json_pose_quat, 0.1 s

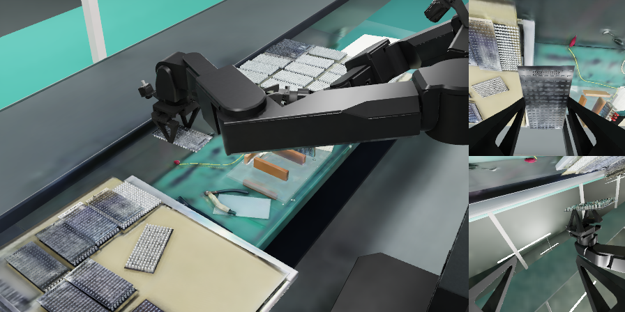R 486 22 213, 92 40 -1, -37 87 33, 99. L 590 217 193, -1 1 -100, -2 -100 -1, 67. Camera -34 1019 892, 40 -69 -61, -86 -50 0
{"right": {"position": [0.486, 0.022, 0.213], "rotation": [0.656, -0.026, 0.710, 0.255], "gripper": 0.099}, "left": {"position": [0.590, 0.217, 0.193], "rotation": [0.005, -1.000, 0.010, 0.004], "gripper": 0.067}}

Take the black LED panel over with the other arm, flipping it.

{"right": {"position": [0.484, 0.044, 0.212], "rotation": [0.668, -0.077, 0.707, 0.217], "gripper": 0.100}, "left": {"position": [0.601, 0.182, 0.204], "rotation": [-0.002, -0.998, -0.065, 0.001], "gripper": 0.056}}
